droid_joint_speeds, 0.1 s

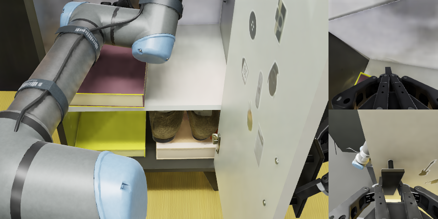R joints -64 -56 -105 -86 136 -61, 240 -138 524, -7 76 -64, 100 10 0, 32. L joints -101 -124 -60 -54 126 -14, 817 177 376, 54 48 -69, 33 -87 -36, 0. Camera -110 38 1013, 70 1 -72, 2 -100 0

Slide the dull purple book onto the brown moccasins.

[0.00, 0.00, 0.00, 0.00, 0.00, 0.00, 1.00, -0.03, 0.24, -0.35, 0.11, 0.02, -0.03, 1.00]
